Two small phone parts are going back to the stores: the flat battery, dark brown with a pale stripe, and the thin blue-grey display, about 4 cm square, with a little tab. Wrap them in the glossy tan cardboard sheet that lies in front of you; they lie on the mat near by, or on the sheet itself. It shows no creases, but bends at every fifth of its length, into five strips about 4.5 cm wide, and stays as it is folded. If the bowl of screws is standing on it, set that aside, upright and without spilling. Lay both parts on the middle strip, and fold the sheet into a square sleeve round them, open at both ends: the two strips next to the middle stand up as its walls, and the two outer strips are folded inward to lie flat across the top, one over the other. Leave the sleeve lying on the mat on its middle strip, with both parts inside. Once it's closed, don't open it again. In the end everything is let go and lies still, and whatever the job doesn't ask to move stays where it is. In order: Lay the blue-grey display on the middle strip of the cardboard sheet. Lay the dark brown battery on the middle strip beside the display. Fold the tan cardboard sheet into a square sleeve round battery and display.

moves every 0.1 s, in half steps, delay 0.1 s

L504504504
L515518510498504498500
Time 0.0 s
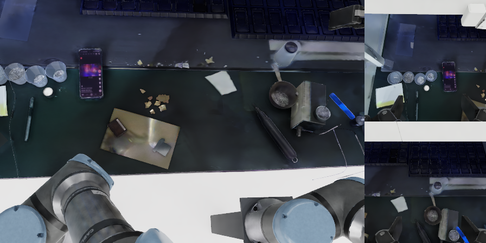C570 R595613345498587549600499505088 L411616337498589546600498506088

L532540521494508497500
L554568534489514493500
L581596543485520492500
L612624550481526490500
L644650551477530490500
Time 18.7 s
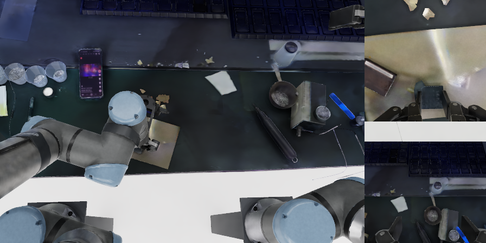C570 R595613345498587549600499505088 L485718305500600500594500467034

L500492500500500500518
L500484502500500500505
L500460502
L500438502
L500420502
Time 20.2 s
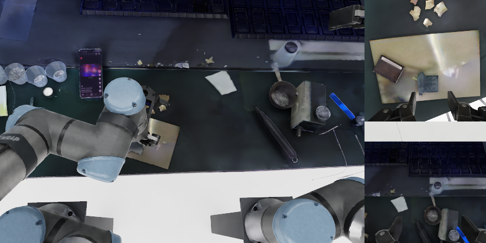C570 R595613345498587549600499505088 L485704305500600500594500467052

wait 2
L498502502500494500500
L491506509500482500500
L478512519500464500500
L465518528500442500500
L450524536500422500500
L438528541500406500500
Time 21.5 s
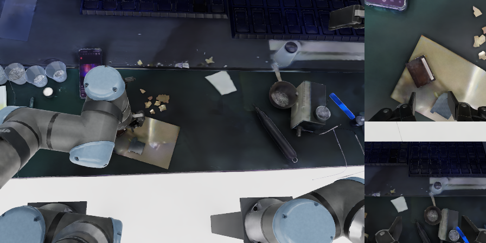C570 R595613345498587549600499505088 L473708314500600500595500532052

L454520519500434500500
L469514511500456500500
L482510504498474500500
L490508501498488500500
L496506498498494500500
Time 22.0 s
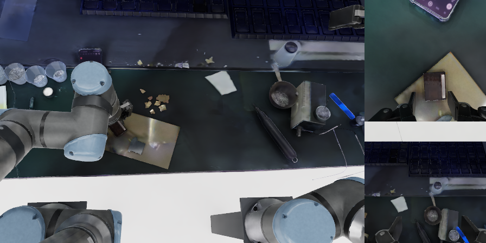C570 R595613345498587549600499505088 L466710318500600501579500561052

L498504498
L500504498
L500502498
hold
hold
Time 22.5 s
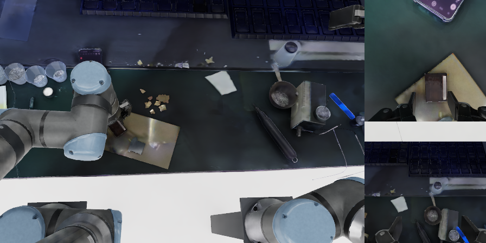C570 R595613345498587549600499505088 L466711318500600500578500563052

hold
L502506504
L503510510500498500500
L505516513
L506518517500496500500
L506522517
L506524515502496500500
L503524512
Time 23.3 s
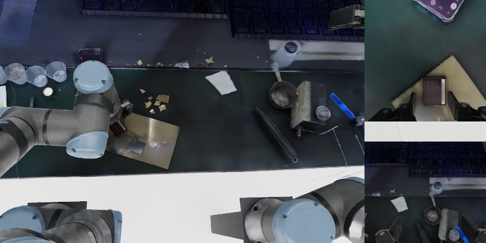C570 R595613345498587549600499505088 L467714319500600499577501564052

L503522508
L502520502
L502518500
L502514500
L502510500
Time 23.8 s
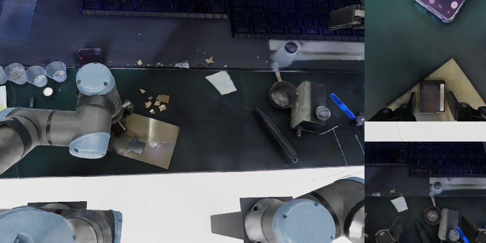C570 R595613345498587549600499505088 L467717320500600500576500565052

L500506500500500500460
L500504500500500500460
L500502500500500500460
hold
L500500502500500500460
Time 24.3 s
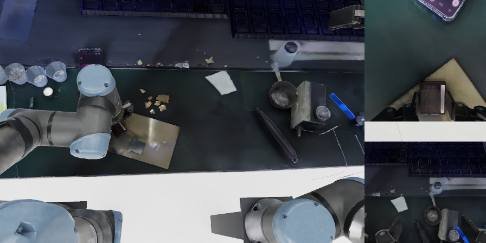C570 R595613345498587549600499505088 L467718320500600500576500565042

L500498500500500500461
L500498500500500500461
L500498500500500500461
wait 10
L500492500
L500488500
L500468500
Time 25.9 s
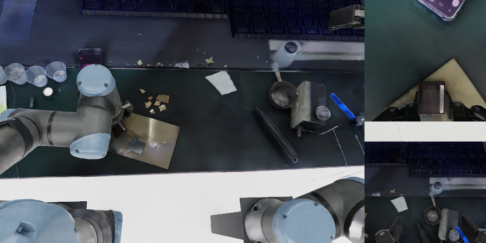C570 R595613345498587549600499505088 L467718320500600500576500565040

L500450504
L500428504
L500412504
L500410502
L500414502
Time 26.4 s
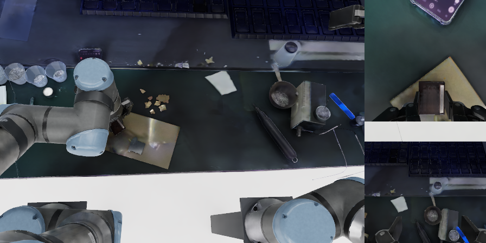C570 R595613345498587549600499505088 L467711320500600500576500565040

L500436502
L500456502
L500474502
L500484502
L500490502
